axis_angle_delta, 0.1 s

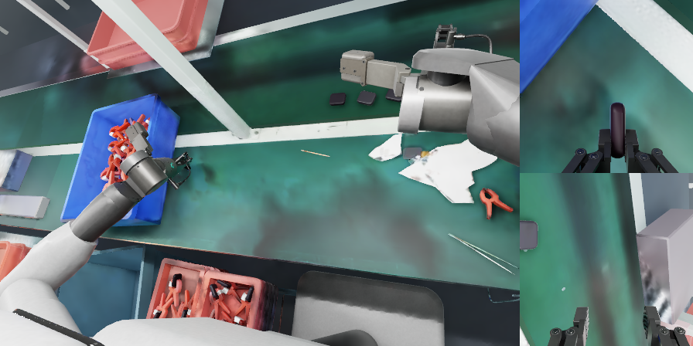R 559 -219 210, 79 -2 -62, 61 -16 78, 44. L 433 423 51, 41 39 -83, 68 -73 -1, 11. Camera 154 -202 710, 31 47 -83, 16 -88 -44

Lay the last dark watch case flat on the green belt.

right position: 0.0 0.0 0.0; rotation: 0.33 -0.17 -0.93 0.1; gripper: 4.4
left position: 0.4 -0.9 3.3; rotation: 0.04 -0.95 -0.32 0.9; gripper: 0.0
